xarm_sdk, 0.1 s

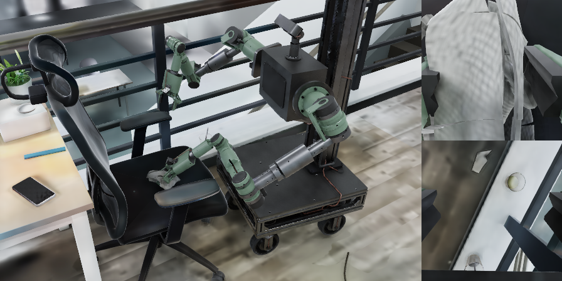R 410 -464 583, 27 -1 -96, 59 -79 17, 75. L 566 -3 496, 70 -28 -65, -37 -93 1, 45. Camera 854 1477 1718, -28 -78 -56, -94 34 0
right.set_servo_cartesian([409.6, -463.8, 582.8, 170.1, -11.9, 39.0])
right.set_gripper_position(850)
left.set_servo_cartesian([566.0, -3.1, 495.9, 179.4, -49.4, -21.1])
left.set_gripper_position(509)

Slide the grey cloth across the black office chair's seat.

right.set_servo_cartesian([409.4, -463.9, 582.8, 170.1, -12.0, 39.0])
left.set_servo_cartesian([566.2, -3.1, 490.1, 179.0, -49.6, -21.2])
left.set_gripper_position(446)
